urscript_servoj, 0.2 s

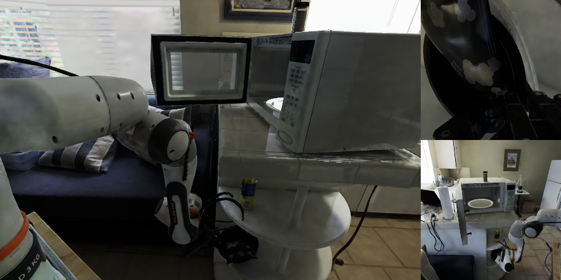R joints 0 93 2 -76 -119 139 74, 570 -70 56, 46 -55 -70, -46 53 -72, 11. Camera 22 -376 863, 75 51 -43, 58 -82 3
servoj([0.0046, 1.6236, 0.0306, -1.3220, -2.0744, 2.4264, 1.2895])
rq_move(221)

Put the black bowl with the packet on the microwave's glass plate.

servoj([0.0091, 1.5815, 0.0276, -1.3792, -2.0820, 2.4133, 1.3201])
rq_move(255)
